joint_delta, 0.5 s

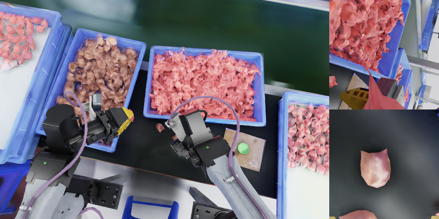R joints 35 85 50 -39 -5 -17, 236 -49 73, 17 23 -96, 79 -61 -1, 47. L joints 5 46 28 -17 46 -69, 252 131 192, 62 -67 -41, 36 -22 91, 24. Camera 150 1 772, 24 5 -97, 21 -98 0

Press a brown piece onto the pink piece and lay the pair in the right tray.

R514525490527497477499 L500498498511503497497
